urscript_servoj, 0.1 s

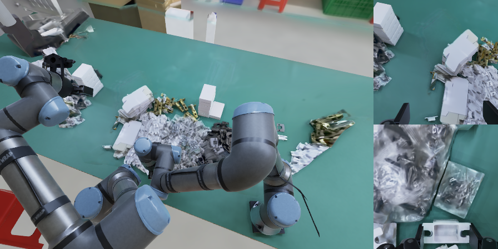R joints -8 -118 -106 -45 90 167, 210 176 13, 0 0 -100, -100 -8 0, 56. L joints -45 -53 -110 -86 69 42, 376 428 439, 49 -2 -87, -3 -100 1, 88. Camera -142 -27 1057, 53 3 -85, 3 -100 -2
servoj([-0.1331, -2.0679, -1.8582, -0.7875, 1.5674, 2.9226]) # right
rq_move(91) # right
servoj([-0.7903, -0.9222, -1.9170, -1.5053, 1.2036, 0.7268]) # left
rq_move(0) # left

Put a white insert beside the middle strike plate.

servoj([-0.1330, -2.0288, -1.8386, -0.8465, 1.5674, 2.9227]) # right
rq_move(140) # right
